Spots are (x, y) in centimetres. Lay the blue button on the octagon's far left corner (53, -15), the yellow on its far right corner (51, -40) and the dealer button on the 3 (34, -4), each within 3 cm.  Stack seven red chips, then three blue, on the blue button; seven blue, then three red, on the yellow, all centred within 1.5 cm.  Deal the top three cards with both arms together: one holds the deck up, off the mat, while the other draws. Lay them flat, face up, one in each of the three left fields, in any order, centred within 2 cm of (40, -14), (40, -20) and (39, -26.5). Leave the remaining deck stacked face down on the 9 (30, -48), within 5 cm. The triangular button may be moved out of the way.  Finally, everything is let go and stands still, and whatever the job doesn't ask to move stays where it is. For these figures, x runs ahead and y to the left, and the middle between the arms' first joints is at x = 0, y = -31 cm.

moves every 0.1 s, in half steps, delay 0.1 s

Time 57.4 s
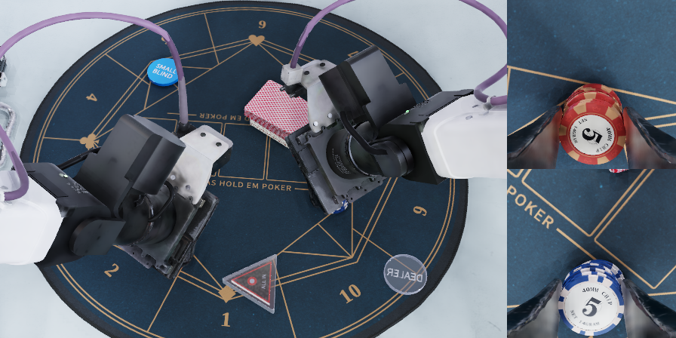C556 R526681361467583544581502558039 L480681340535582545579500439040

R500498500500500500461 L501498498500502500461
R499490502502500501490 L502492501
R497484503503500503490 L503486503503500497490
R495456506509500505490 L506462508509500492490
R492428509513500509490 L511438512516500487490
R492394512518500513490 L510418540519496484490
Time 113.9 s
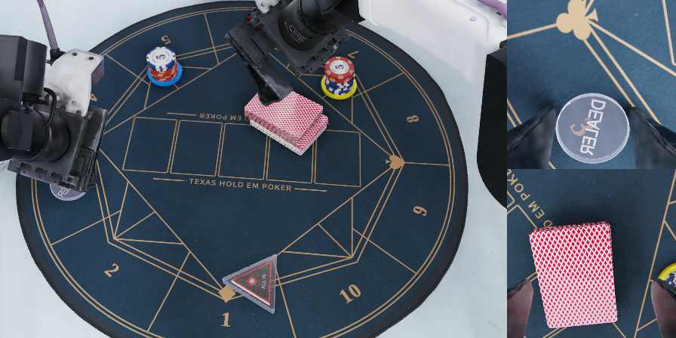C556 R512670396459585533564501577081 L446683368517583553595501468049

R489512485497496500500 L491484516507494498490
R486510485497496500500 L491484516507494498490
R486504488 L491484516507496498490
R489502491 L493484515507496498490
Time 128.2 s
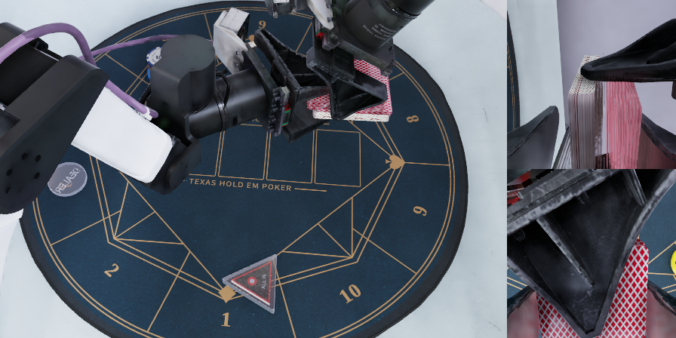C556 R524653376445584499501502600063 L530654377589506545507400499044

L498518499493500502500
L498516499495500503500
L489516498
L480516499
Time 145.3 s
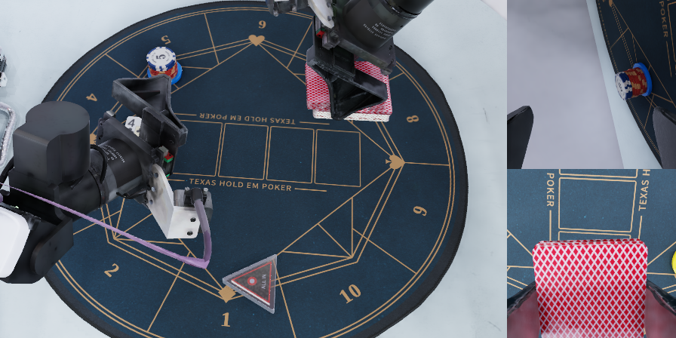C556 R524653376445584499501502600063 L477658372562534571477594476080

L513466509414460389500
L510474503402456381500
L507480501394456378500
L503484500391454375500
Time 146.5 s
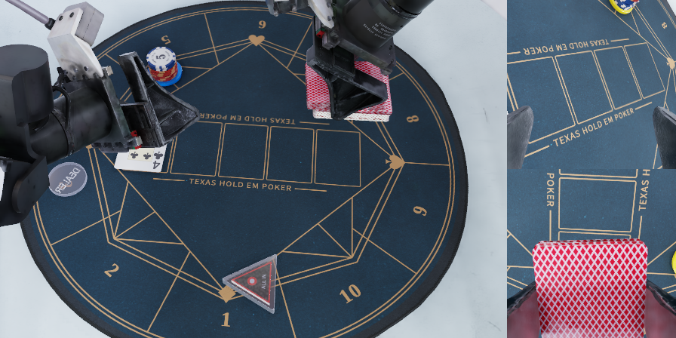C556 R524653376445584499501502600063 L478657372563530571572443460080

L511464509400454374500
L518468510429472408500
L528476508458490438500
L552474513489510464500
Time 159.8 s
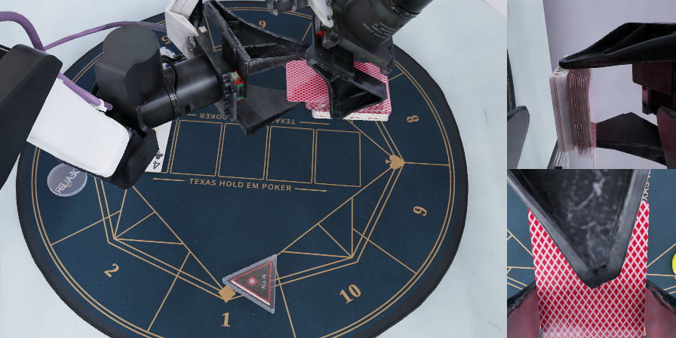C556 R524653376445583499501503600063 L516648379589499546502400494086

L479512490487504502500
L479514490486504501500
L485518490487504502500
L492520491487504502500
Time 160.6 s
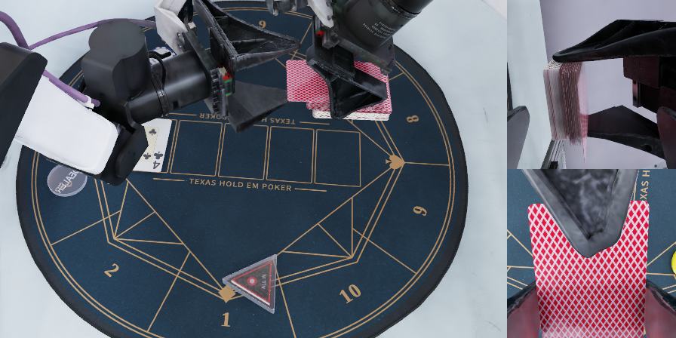C556 R524653376445584499501502600063 L513646378589499545501400496086

L495520493490502502500
L498512496493502502500
L498506499
hold
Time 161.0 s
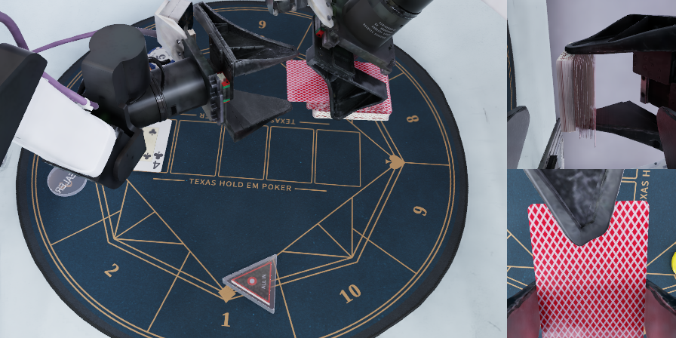C556 R524653376445584499501502600063 L513648377590502545503400499086

hold
hold
hold
L502498501501498498460
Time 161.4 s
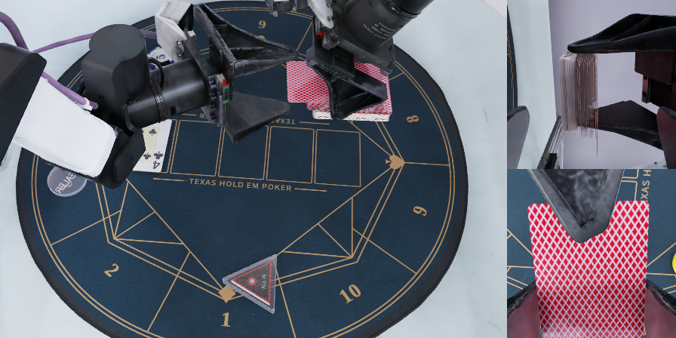C556 R524653376445584499501503600063 L513649377590503544503400501086

L502498501501498498460
L502498501501498498460
L502498501503498500460
L502498501503498500460
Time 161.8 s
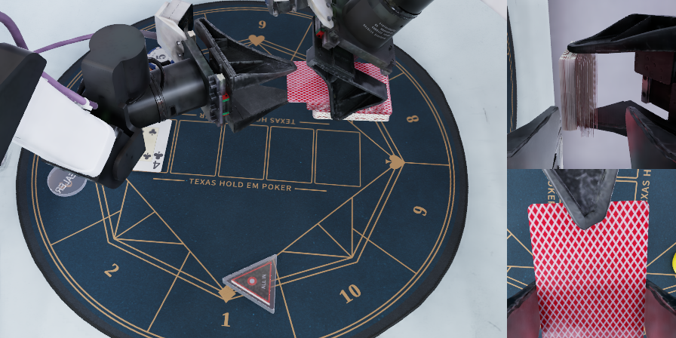C556 R524653376445584499501503600063 L513649377590503544503400501035

L502498501503500500472
hold
hold
hold
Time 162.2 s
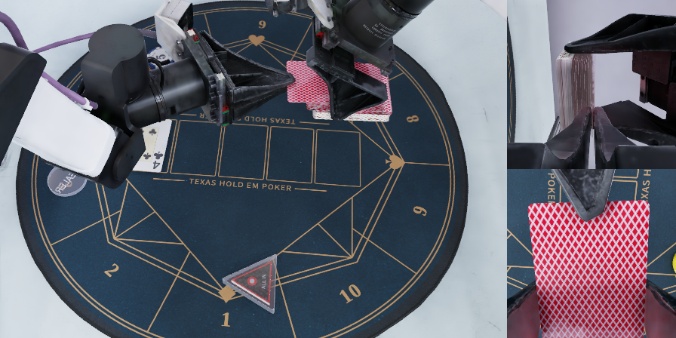C556 R524653376445584499501503600063 L513648377590502544502400500000

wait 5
L493500502
L486498501
L466492503
L446488501
L422482502
L408478500
R501500496 L412478498
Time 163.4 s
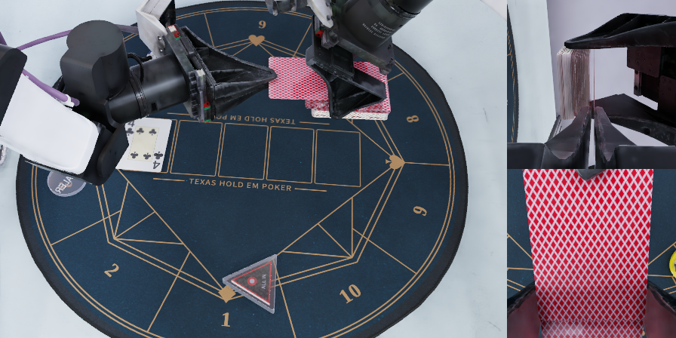C556 R524653377445583499501502600063 L506647378590502544502400499000

R501500496 L417494489492488506500
R501500496 L425514477484478513500
L432530468476468519500
L436536477476460522500
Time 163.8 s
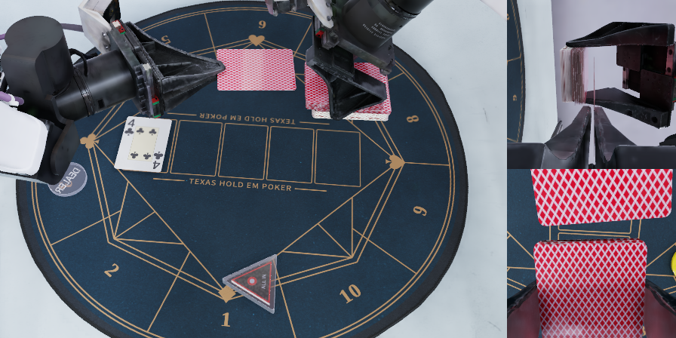C556 R524653376445583499501502600063 L492645378586505551505400501000

L438546486475456523500
L436556492474452525500
L444556497475460520500
L454548498479468516500
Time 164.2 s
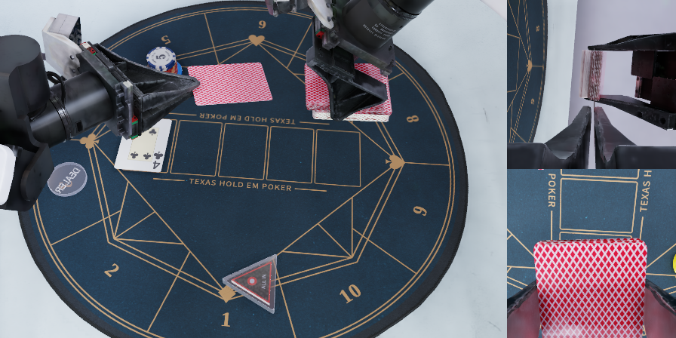C556 R524653376445584498501503600063 L484647374574517566513401510000

L469538502516488543500
L479532500548508573500
L487522500577524601500
L493514499594532615500
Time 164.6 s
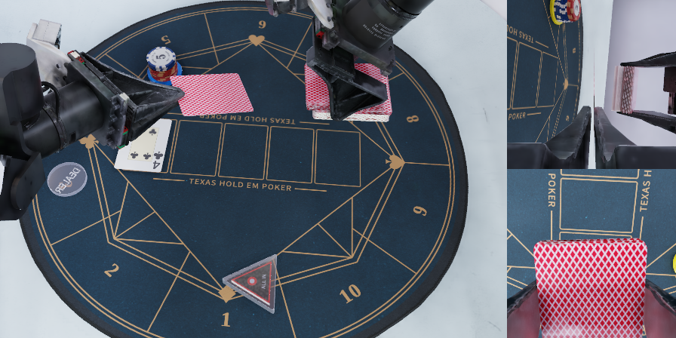C556 R524653376445584498501503600063 L480651374565524572532405503000

L497506503603538620500
L500506503604542624500
L496508505606542625500
L495506506607542627500
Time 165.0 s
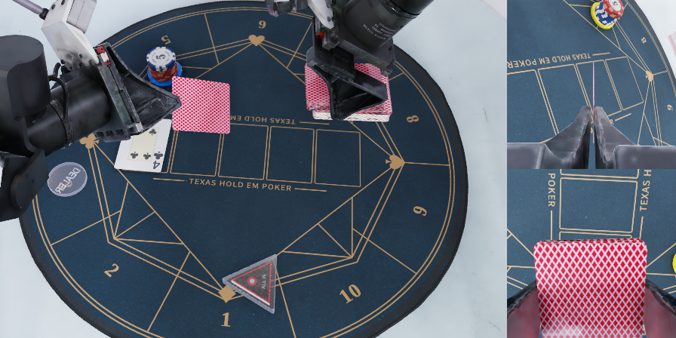C556 R524653376445584498501503600063 L480652373565525572571445456000

L495502506609542628500
L493504505609542628500
L492508503609540628500
L490514499606540628500
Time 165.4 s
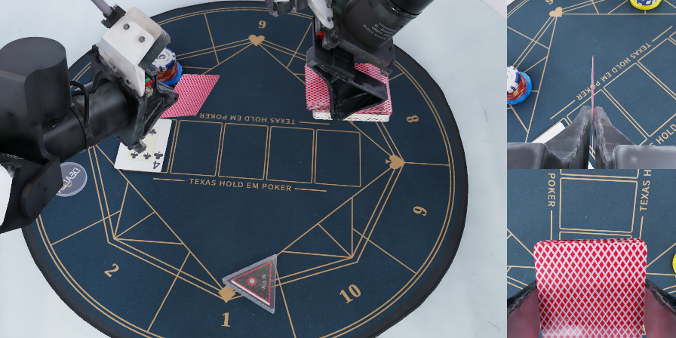C556 R524653376445584498501503600063 L480651374565525571569520430000

L492510501607540627500
L495500503612542625500
L496496505613542623500
L499500504612542625500
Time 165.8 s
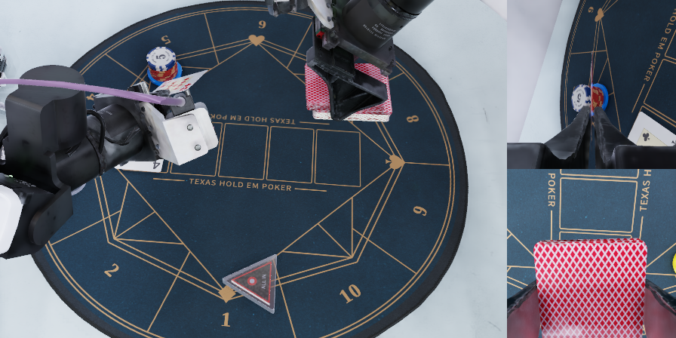C556 R524653376445584498501503600063 L479653374564528572523582448000

L504508501575530591500
L510510498541516556500
L517516496505500522500
L521532491479490503500
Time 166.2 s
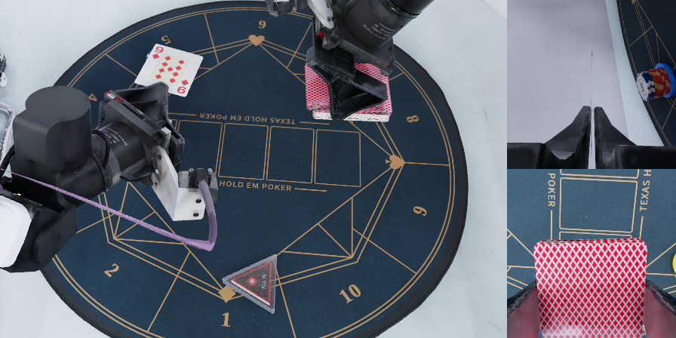C556 R524653376445584498501503600063 L479653374562529573479596480000

L523546491461482493500
L521552494451474487500
L520562496445470484500
L514570493444470486500
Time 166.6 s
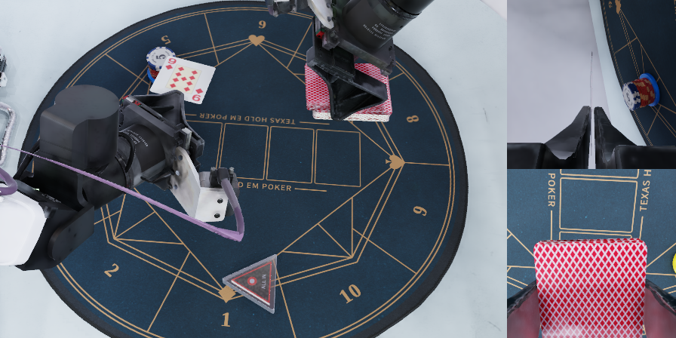C556 R524653376445584498501503600063 L483655373559535572482593469000

L508572491449474488500
L502570489460480492500
L501560490471486494500
L504552493477490496500
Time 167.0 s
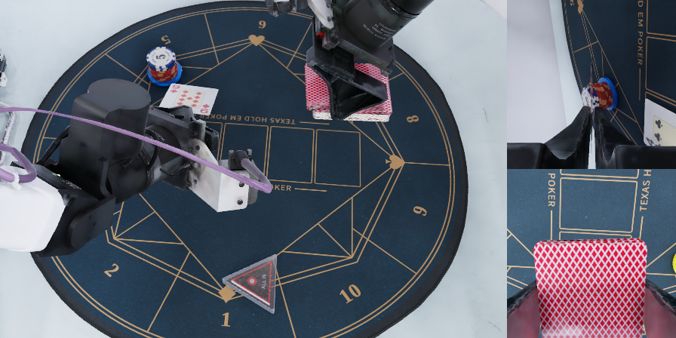C556 R524653376445584498501503600063 L484662373554546571490587451000

L505542494483492496500
L508536494485494495500
L508528497488496495500
L508528497490496497500
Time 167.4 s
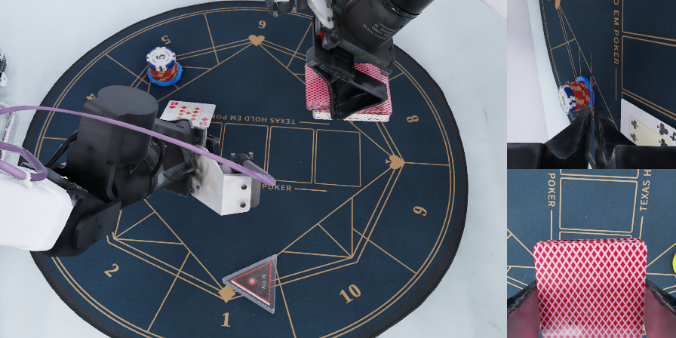C556 R524653376445584498501503600063 L484666372552549569492584446000

L510526498493496496500
L508522499494496495500
L510518498494498495500
L507512498495498496500
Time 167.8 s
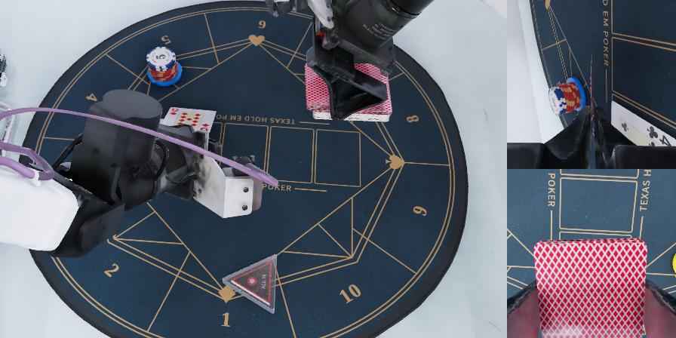C556 R524653376445584498501503600063 L484669372552551569492583445000

L507512495495498496500
L505512497495498496500
L505514497495498496500
L504514495494498498500
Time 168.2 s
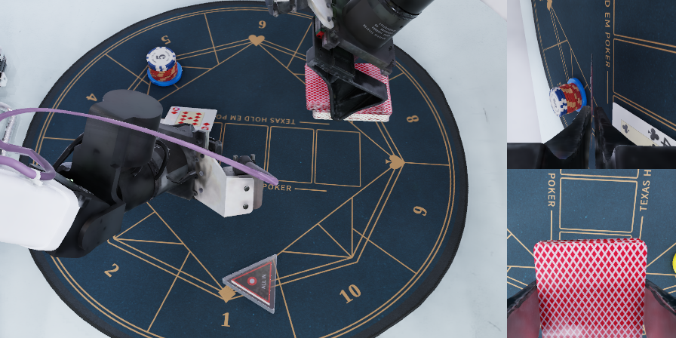C556 R524653376445584498501503600063 L484669372552550569493583445000

L504510495
L503504497
hold
hold
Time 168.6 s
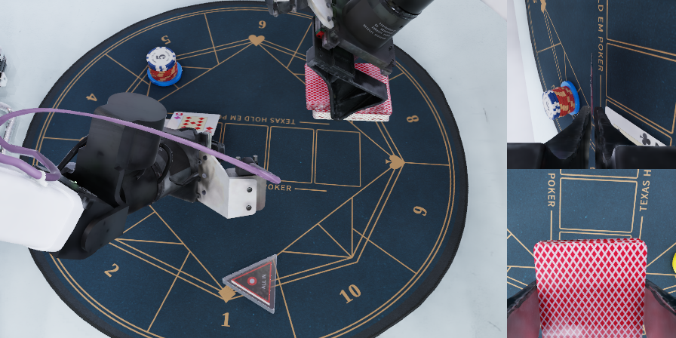C556 R524653376445584499501503600063 L485670372552551568494582443000

hold
L501510498
L503516497
L504524495498502499500
L505522497
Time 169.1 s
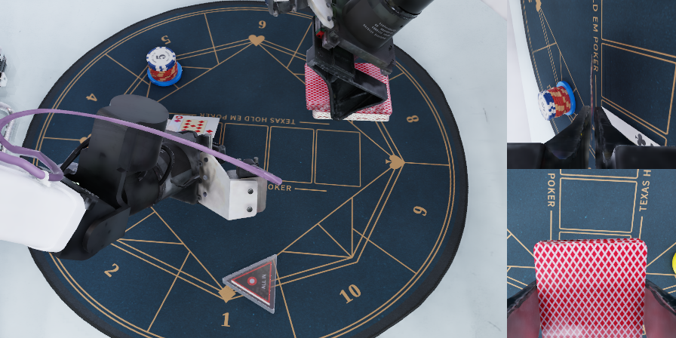C556 R524653376445584499501502600063 L485672372552552568494581442000

L503514497
L501508496
L500504494501500498540
L498504493500500500540
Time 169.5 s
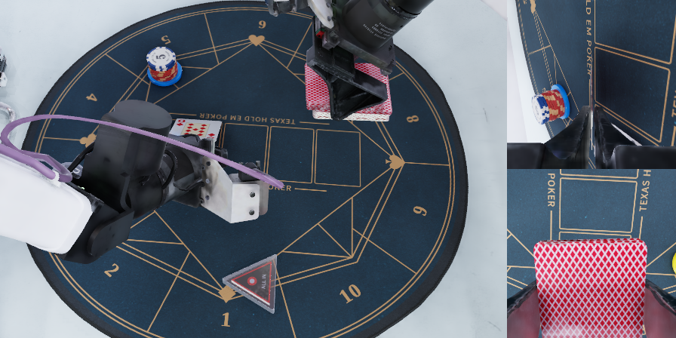C556 R524653376445584499501503600063 L486673372552552568495582442003

L497504495500500500538
L497506495500500500507
L497504495
hold
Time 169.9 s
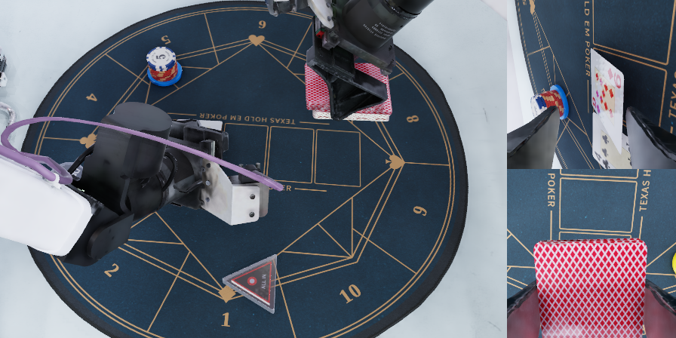C556 R524653376445584499501503600063 L486674371552551568495582442044

hold
hold
L500498494
L499498489
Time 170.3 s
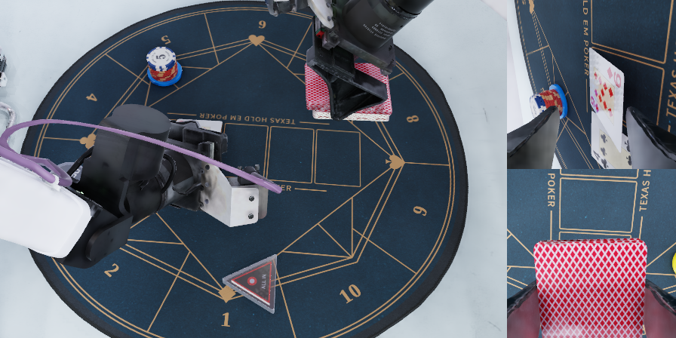C556 R524653376445584499501503600063 L486674371552551568495582443044

L498496475
L497490466
L495462456
L495436454
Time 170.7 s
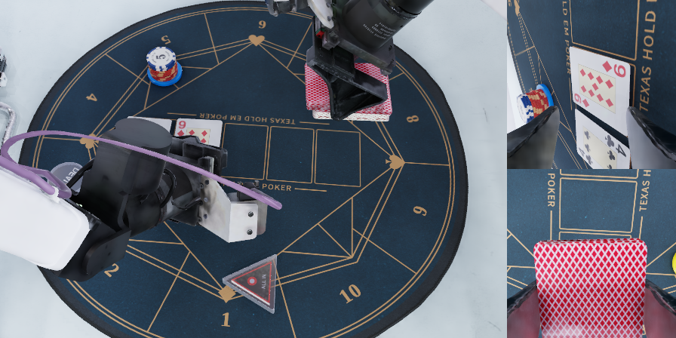C556 R524653376445584499501503600063 L485676367552554566493580441044

L491410474514504499507
L484406491519508506507
L475434513525512514515
L472458526531518522511
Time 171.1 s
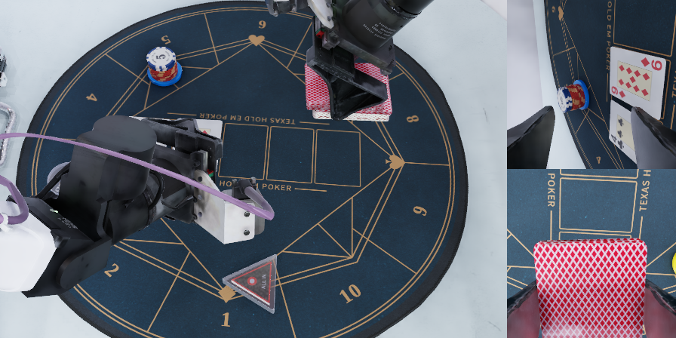C556 R524653376445584499501503600063 L486662363556545570495586449052

L472470539539520523517
L479468543543526521510
L490466542545528518515
L496460541547530516509
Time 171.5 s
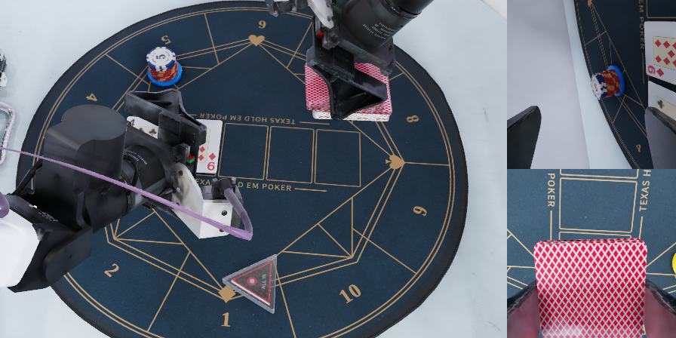C556 R524653376445584499501502600063 L481658368556540573484591463071

L500462531541526511509
L503464521535524509500
L506470511495504472500
L509478505458488435500
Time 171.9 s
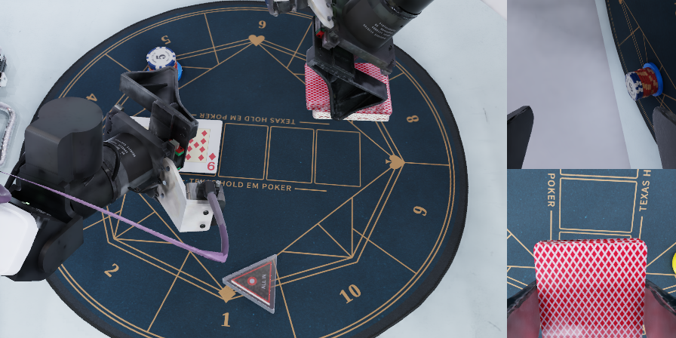C556 R524653376445584499501502600063 L479656373561531573477595478080

L505484504426472405500
L503478505409464388500
L502474507401458378500
L502480504394458375500
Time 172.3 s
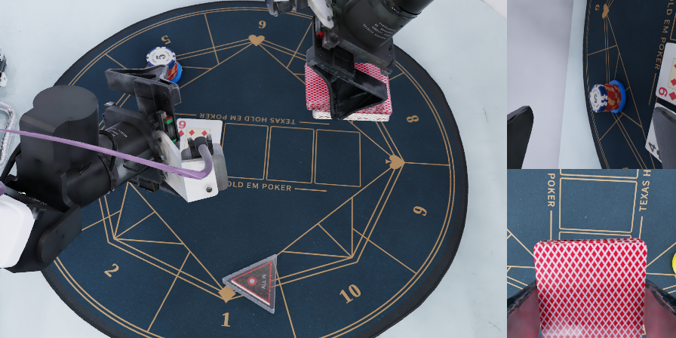C556 R524653376445584499501502600063 L480655373563529572517585451080

L503490500390458374500
L505492497388460372500
L507488495388460372500
L510486495390460371500
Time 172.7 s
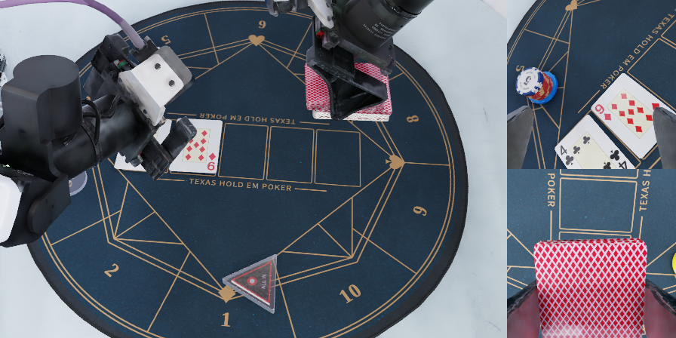C556 R524653376445584499501502600063 L479655374562528573567529432080

L511486496390460371500
L511488496388460372500
L511486499390462371500
L510476503392460371500
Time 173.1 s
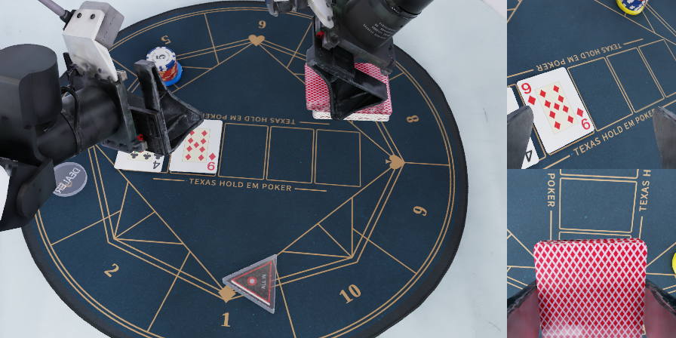C556 R524653376445584499501502600063 L479656372562529573575452455080

L510472506395458370500
L508470507397458372500
L516472506427476403500
L523478504457492437500
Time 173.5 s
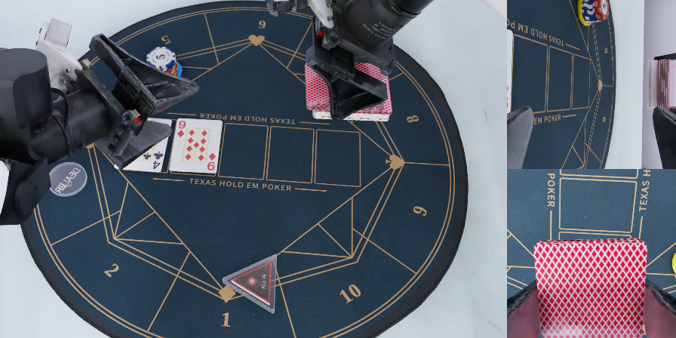C556 R524653376445584499501502600063 L481655373563529572537407506080

L550480509486514461500
L573478510504528474500
L566476512510528482500
L577466511519532484500
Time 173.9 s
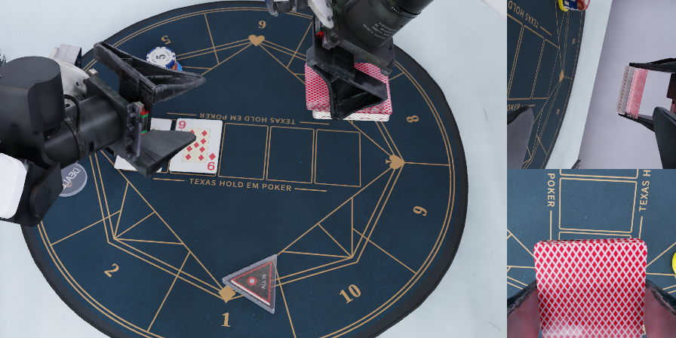C556 R524653376445584499501502600063 L485657374567527569518404521080

L580460514523536483500
L576466515523534485500
L583474511520536486500
L584474506520534486500
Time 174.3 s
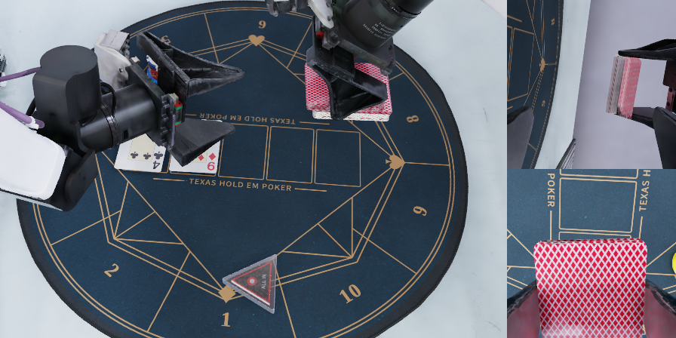C556 R524653376445584499501502600063 L498657376580518558513402513080

L579472507519530487500
L581476504516524490500
L577478500514516493500
L558480503511510496500
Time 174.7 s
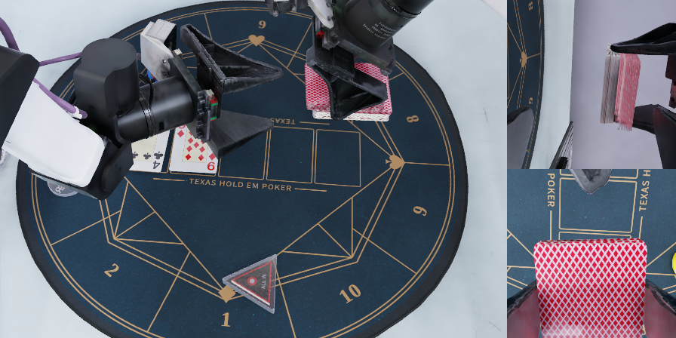C556 R524653376445584499501502600063 L510656377587511548509401507080

L554484504508506497500
L545488509507500498500
L542490515507498498500
L536490513506496500500
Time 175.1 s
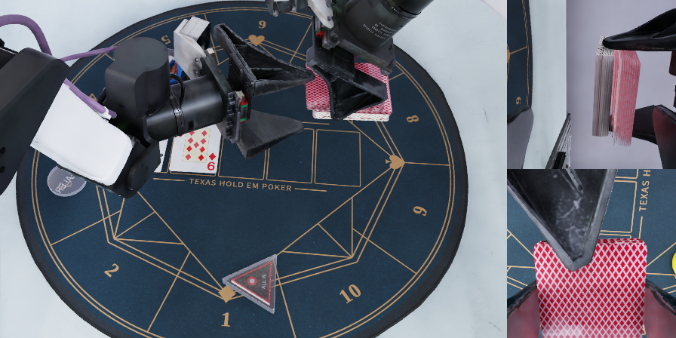C556 R524653376445584499501502600063 L518656375590509543508400505080

L531490516506496500500
L525490517506496500500
L523492517506496500500
L522496514
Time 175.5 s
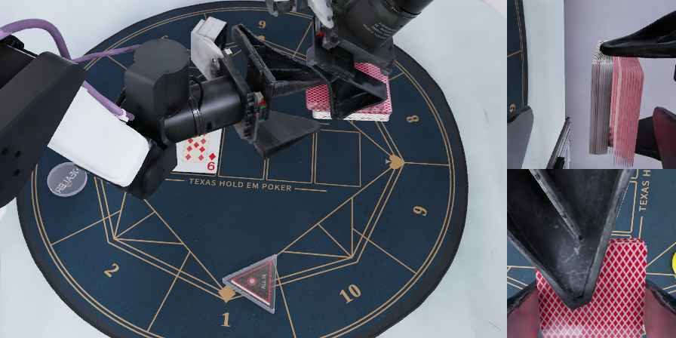C556 R524653376445584499501502600063 L523655375590509543508400504080

L522496514
L520494514
L515494516
L512496513
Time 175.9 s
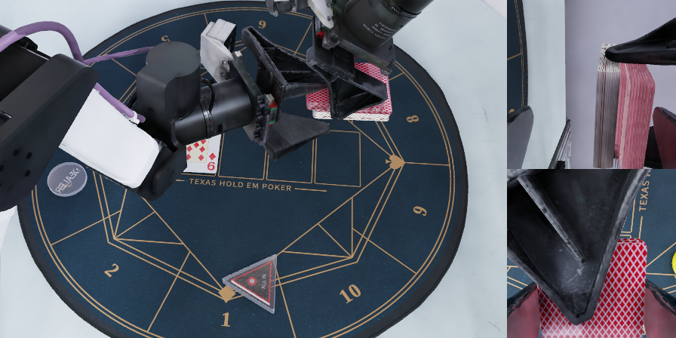C556 R524653376445584499501502600063 L526656375589509544508400504080

L510494513
L508492512
L508488512
L508488512
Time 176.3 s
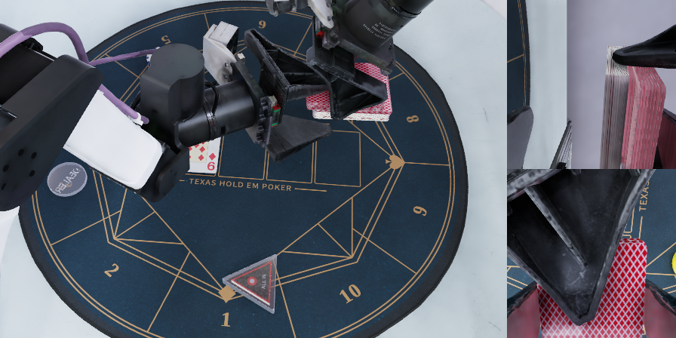C556 R524653376445584499501502600063 L526657375589510544508400505080

L508486512506500500500
L506488511
L505490510
L502498504
L500504503
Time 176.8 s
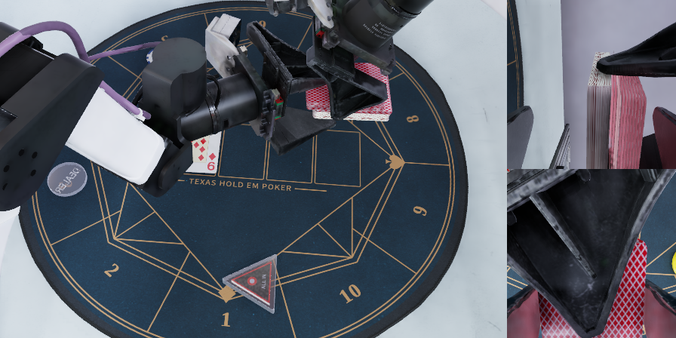C556 R524653376445584499501502600063 L527655377589507544507400503080

L499506502
L500506500
L500504500
hold
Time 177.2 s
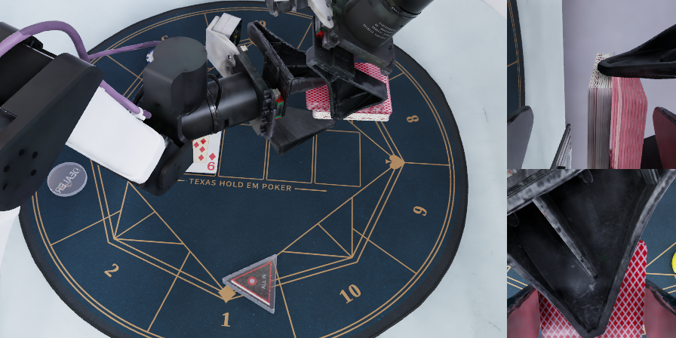C556 R524653376445584499501502600063 L527656377589508544507400503080

hold
hold
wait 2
L504494501501500498494
L507488501501500498494
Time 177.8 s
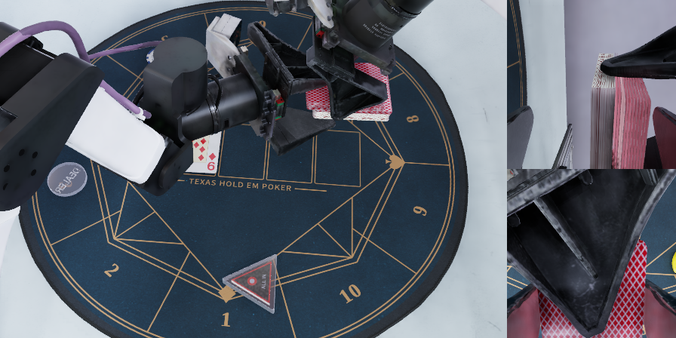C556 R524653376445584499501502600063 L527656377589508544508400502080

L513484500501500498488
L516482500500500500488
L511484499498500499488
L506486500498500499491
